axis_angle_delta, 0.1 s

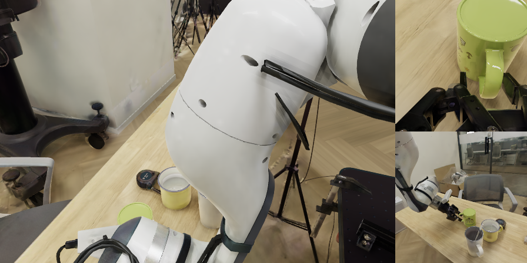R 608 72 45, 38 -66 -65, -87 -50 0, 45. Camera 346 368 663, 27 -76 -59, -94 -34 0

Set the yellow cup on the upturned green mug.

position: 0.0 0.1 0.3; rotation: 0.04 -0.46 0.89 0.2; gripper: 4.5
